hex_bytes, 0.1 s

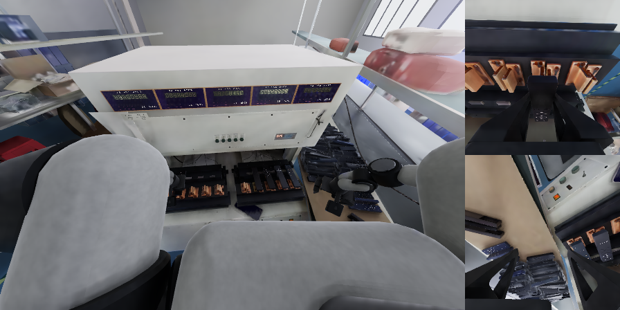R 413 536 271, 9 99 11, -85 2 52, 88. L -276 607 356, -1 97 26, -100 1 -9, 34. Base. Camera 715, 0 72 70, 100 0 0

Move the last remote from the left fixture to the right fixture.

8008008008008008000007D87FB7787D37F87F6BE7800800800
